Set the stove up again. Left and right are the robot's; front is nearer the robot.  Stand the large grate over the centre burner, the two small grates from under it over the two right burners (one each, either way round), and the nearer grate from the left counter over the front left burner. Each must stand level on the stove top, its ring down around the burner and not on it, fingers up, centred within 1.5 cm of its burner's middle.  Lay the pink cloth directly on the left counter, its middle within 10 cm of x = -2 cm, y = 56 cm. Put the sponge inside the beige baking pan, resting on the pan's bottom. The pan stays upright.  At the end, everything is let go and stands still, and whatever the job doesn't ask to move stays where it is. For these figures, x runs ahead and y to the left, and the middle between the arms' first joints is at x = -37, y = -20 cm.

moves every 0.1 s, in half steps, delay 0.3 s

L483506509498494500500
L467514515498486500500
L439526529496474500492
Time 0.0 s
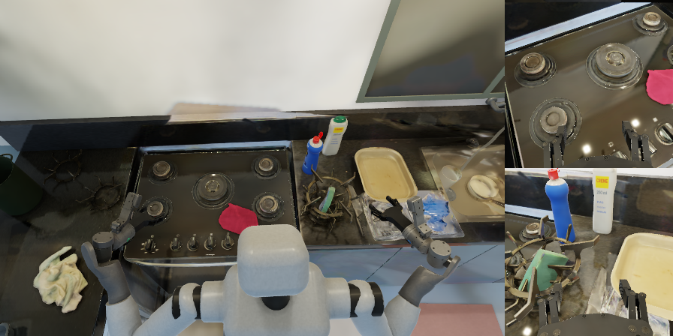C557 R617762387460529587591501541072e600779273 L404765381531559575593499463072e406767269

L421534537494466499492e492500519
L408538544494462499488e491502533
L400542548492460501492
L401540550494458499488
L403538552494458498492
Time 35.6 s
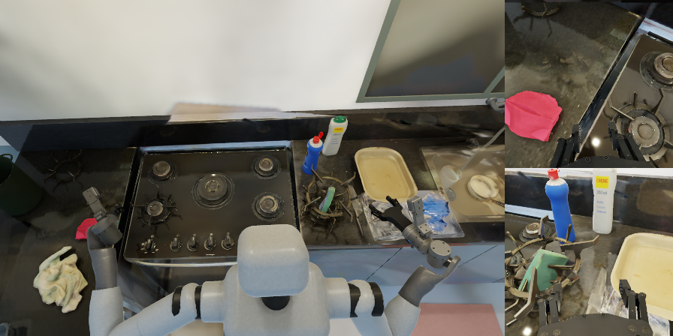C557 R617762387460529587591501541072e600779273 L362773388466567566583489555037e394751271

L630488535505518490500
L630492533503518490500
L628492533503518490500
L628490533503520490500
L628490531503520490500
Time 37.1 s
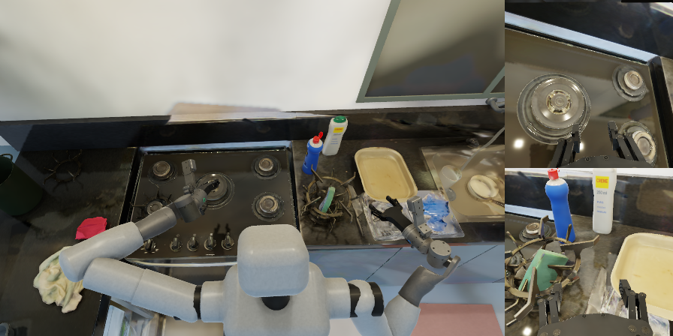C557 R617762387460529587591501541072e600779273 L460765412519562576592462508037e392695312

L630508481505538512500e506610573
L632508477505540510500
L617508468508548499500
L568506480506532495500e501574510
L517510493498508496500
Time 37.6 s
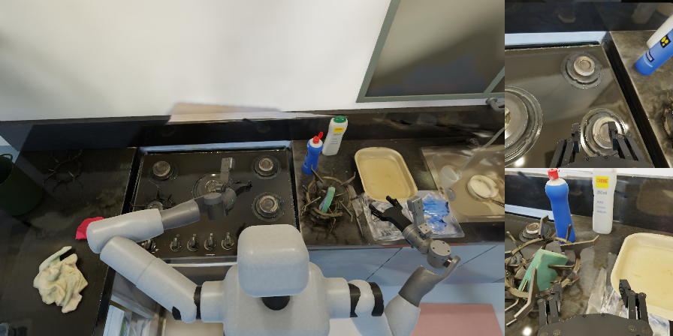C557 R617762387460529587591501541072e600779273 L493765410537560570593472475037e398703330

hold
hold
hold
hold
hold
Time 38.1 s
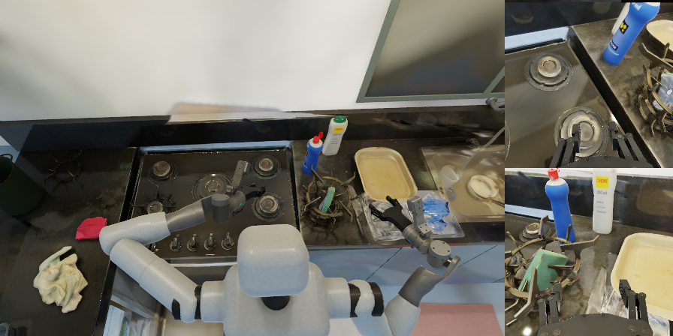C557 R617762387460529587591501541072e600779273 L505766407550557564586471458037e398718334

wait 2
L496500500500498502500e500498500
L488500505502498504500e498494498
L477498510503496506500e495488492
L461500515503494508500e489482485
L444500519503492510500e486476479
L430498524505490512500e484474473
L417494529505486514500e483472468
L405492528505484514500e481470462
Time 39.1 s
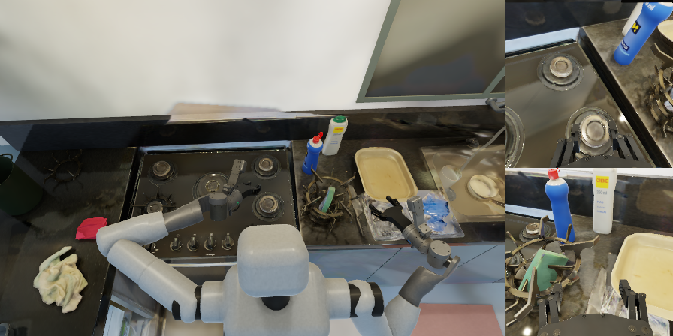C557 R617762387460529587591501541072e600779273 L499766409545559567589476461037e397716331

L393490529505482514500e480470456
L383486526505480512500e478474450
L378482524505478512500e479478444
L374480518505476510500e479484440
L371480511503474508500e479490436
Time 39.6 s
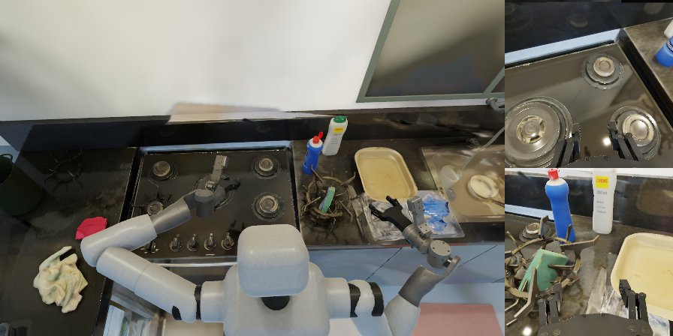C557 R617762387460529587591501541072e600779273 L476765415529561574595488473037e392710322

L371482505504474504500e479500434
L378484498504476500500e482510432
L388490491502476496500e483522434
L403496488501478492500e487532441
L419504487501480490500e490542447
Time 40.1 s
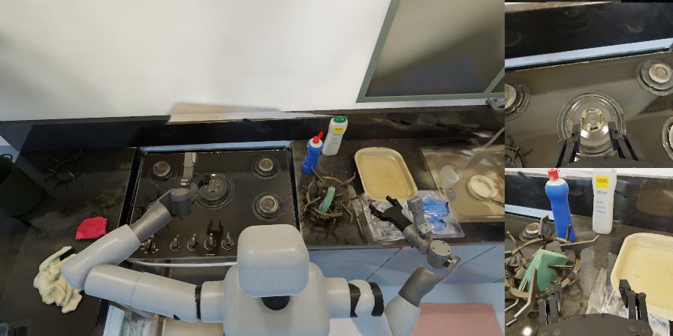C557 R617762387460529587591501541072e600779273 L444761418508560579600495493037e387708307

L439510487499484486500e494552455
L463518487500488482500e497560466
L487522493500492480500e500564476
L516528497498498478500e505572490
L548522506500504474500e509584509
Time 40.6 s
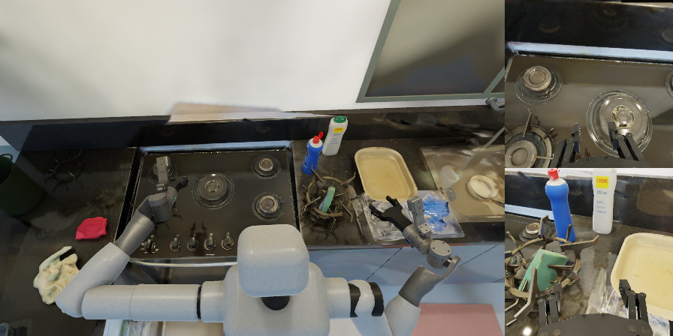C557 R617762387460529587591501541072e600779273 L424762415501560580599486510037e384718294

L579516515502510474500e514584523
L599510518502516478500e517572538
L615500522502520480500e520562550
L631490521503526484500e525554562
L645480516505530486500e528544571
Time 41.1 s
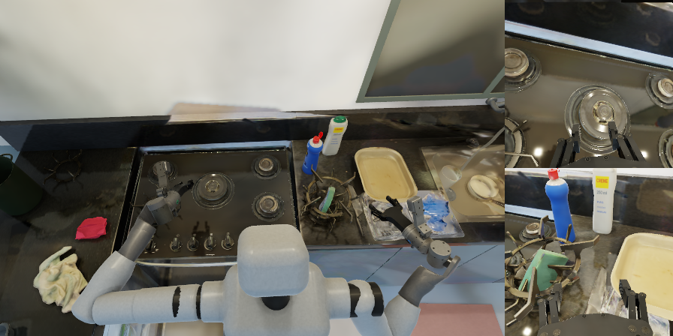C557 R617762387460529587591501541072e600779273 L433769415515560579594467508037e386735294

L654472511507532491500e530532577
L658466503508536495500e533520585
L659462495508538501500e535508587
L654460485510538505500e537494589
L647460476511538509500e539482586
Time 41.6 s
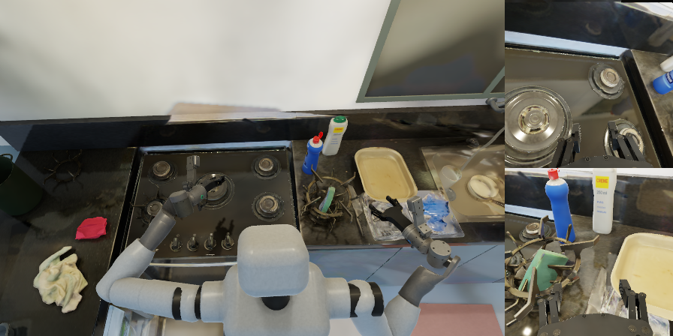C557 R617762387460529587591501541072e600779273 L468766418541554573588455484037e393747310

L637466469511538513500e539474582
L625470464513536515500e540464578
L609476463515532517500e536456569
L596484460514530521500e537452563
L582490461514528521500e535450555
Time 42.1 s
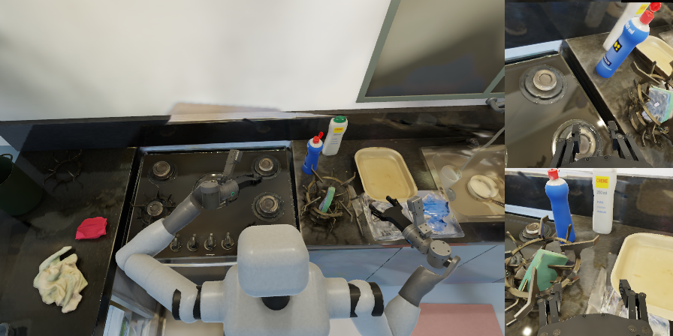C557 R617762387460529587591501541072e600779273 L506757412561553560580463452037e402745331

L567494466514524521500e534448547
L553500468512522521500e531450541
L540502473512518521500e529452533
L532504481510514519500e526456526
L523506486511512517500e522462522
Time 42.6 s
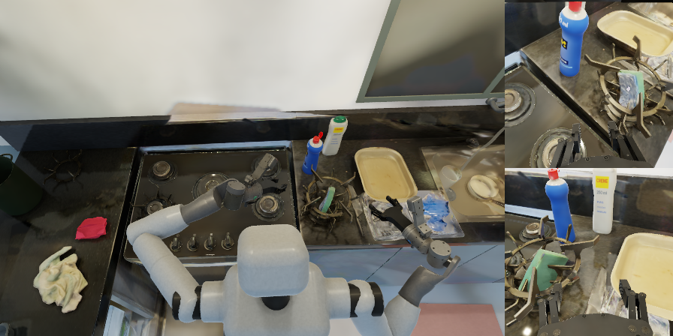C557 R617762387460529587591501541072e600779273 L527755402565557550569483430037e411733345

L515506489509508515500e517468515
L509504493505506510500e511476509
L504502496503504506500e506486504
Le502494502
hold
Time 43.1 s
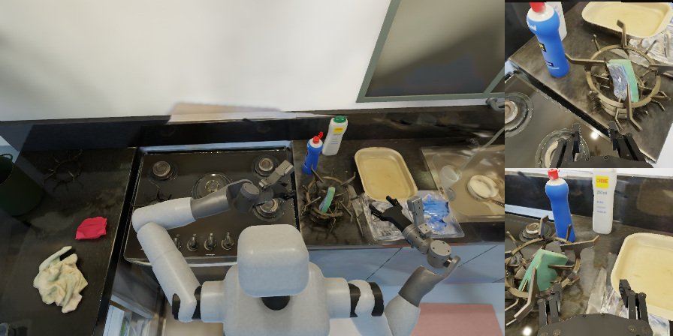C557 R617762387460529587591501541072e600779273 L534756398562562548562498422037e417724351

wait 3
L516508499
L530514499498504502500
L554528497496508504500
L572536498498508504500
L581540495496508504500
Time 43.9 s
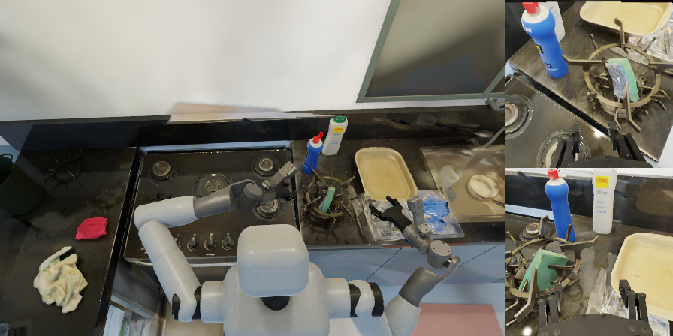C557 R617762387460529587591501541072e600779273 L537757397561563547561500421037e420723353

L579538495496508506500
L564532497496508504500
L552526498496506504500
L534520501
L526514498500502502500
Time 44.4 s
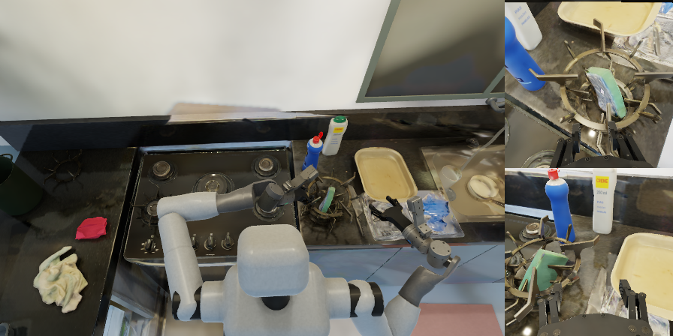C557 R617762387460529587591501541072e600779273 L555765397562567541555501416037e435725359

L510508501
L504504500
hold
hold
hold
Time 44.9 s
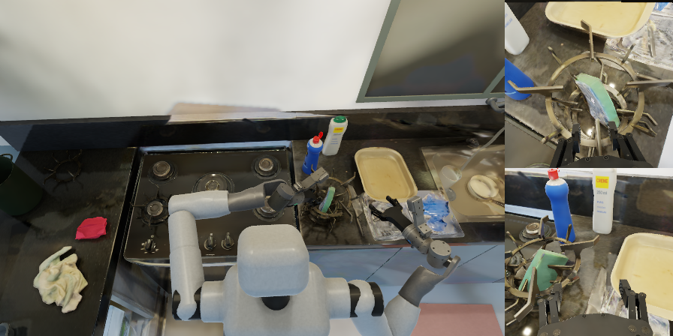C557 R617762387460529587591501541072e600779273 L562768397562568539553501415037e443726361

hold
L500518498
L500534496498502500500
L499548492
L497552494
L499544494
L499532492500502500500
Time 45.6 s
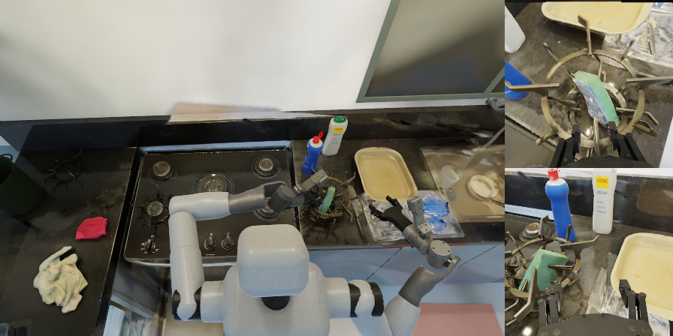C557 R617762387460529587591501541072e600779273 L562772396562568538552500414037e443727361

L500514496
L498506498
hold
hold
L500502498498500500463
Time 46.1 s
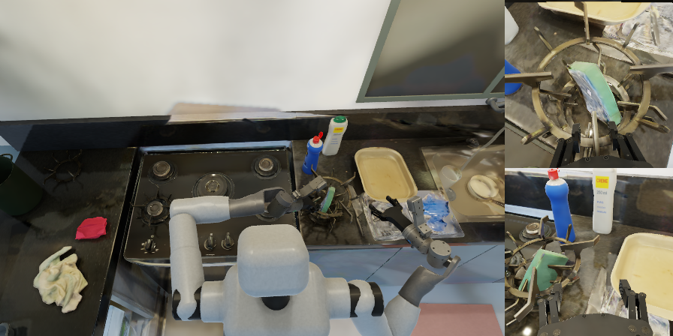C557 R617762387460529587591501541072e600779273 L562780395563568538551501414037e442731361

L500502498498500500463
L498502500500500500476
L498502498500500500495
L500502498500500500495
L500502498500500500495
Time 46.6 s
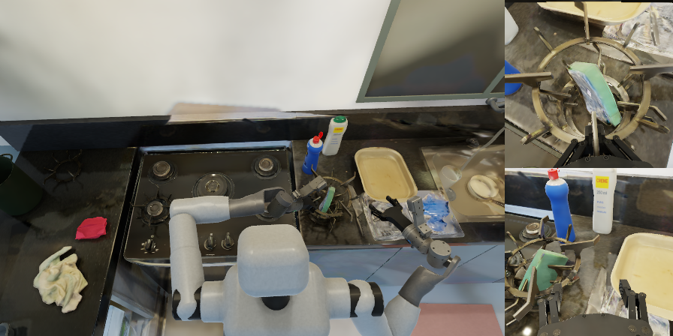C557 R617762387460529587591501541072e600779273 L562780395563568538551500414005e442731361

L500480498500500498495
L500458498502500496495
L494424501505500490495
L489394509509500487495
L441418511509500491495
L397456505506500495495
L371486511504496498495
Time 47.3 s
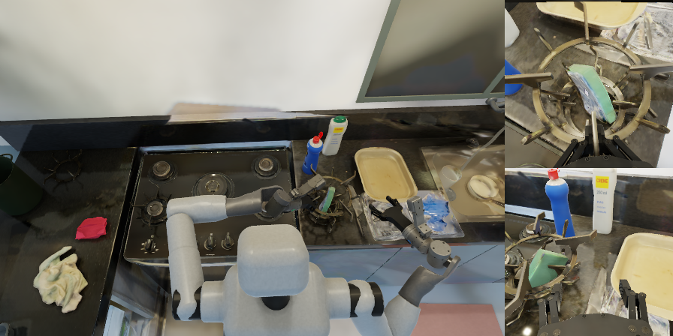C557 R617762387460529587591501541072e600779273 L560773394565567537551499414005e438729359

L373488511504496498495
L374500519504494498495
L375508528504492498495
L377520534502490500495
L378526538502488500495
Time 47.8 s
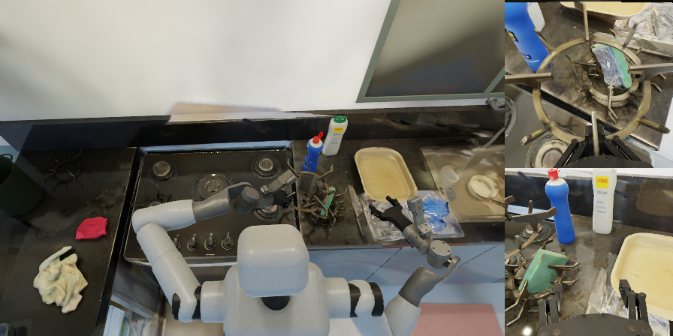C557 R617762387460529587591501541072e600779273 L533768395565565539552499414005e414726348

L380528540502486500495
L380530540500486500495
L378530542500488500495
L378528544502488502495
L378528546502486502495
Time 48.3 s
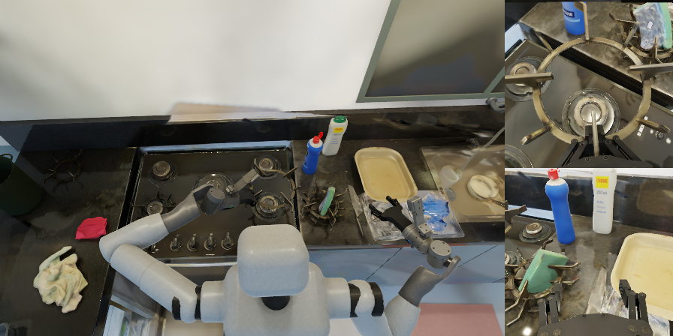C557 R617762387460529587591501541072e600779273 L502776402561566544559499419005e396725329

L378528544502486500495
L376530544502486502495
L376532544502488502495
L384530542502488502495
L388530541502488502495
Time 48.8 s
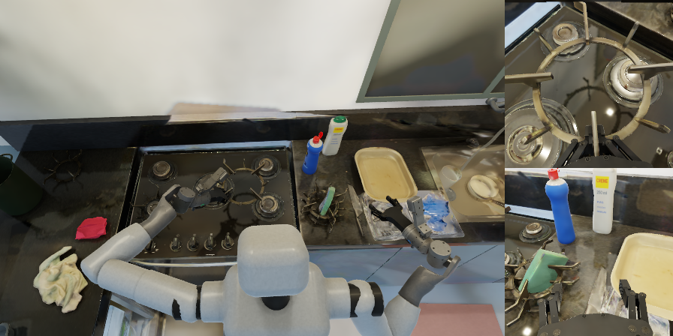C557 R617762387460529587591501541072e600779273 L471786411556568548567499425005e389724316

L413530533502492500495
L431532528
L458524521
L474514518
L491500513
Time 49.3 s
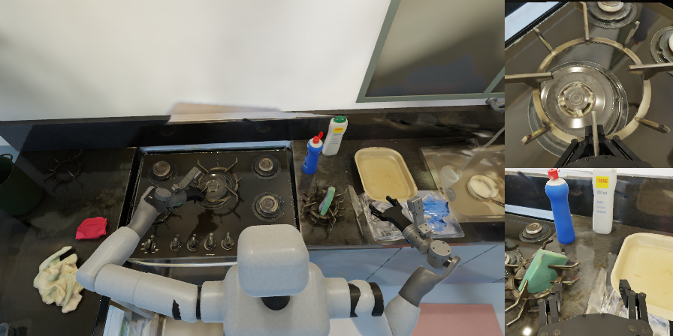C557 R617762387460529587591501541072e600779273 L444797419551569552573499431005e387725312

L499492510
L503486508
L503486508
L505486508
L505486508
